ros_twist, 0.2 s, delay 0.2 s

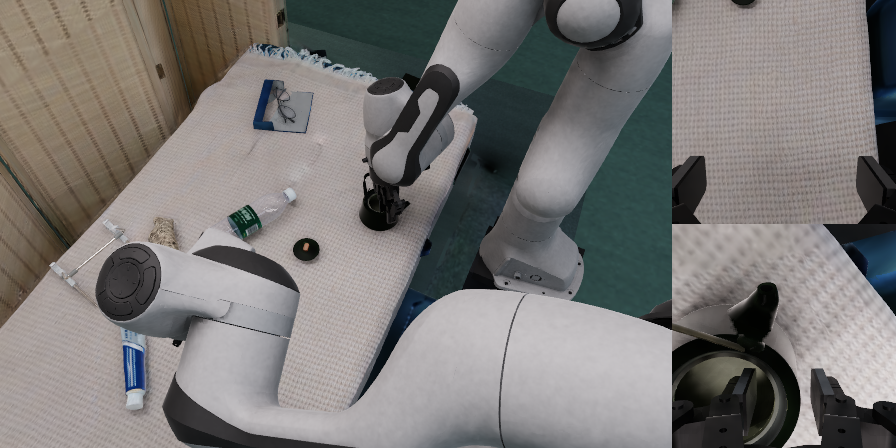R 288 -208 55, -14 11 -98, -74 65 18, 32. L 333 252 328, 3 -35 -94, -100 0 -3, 85. Camera 55 476 1044, 27 -50 -82, -89 -46 -1

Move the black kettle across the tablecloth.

right_twist: {linear: {x: -0.001, y: 0.003, z: 0.000}, angular: {x: -0.01, y: -0.02, z: 0.02}}
right_gripper: {position: 0.018}
left_twist: {linear: {x: 0.000, y: 0.000, z: 0.000}, angular: {x: 0.00, y: 0.00, z: 0.00}}
left_gripper: {position: 0.085}
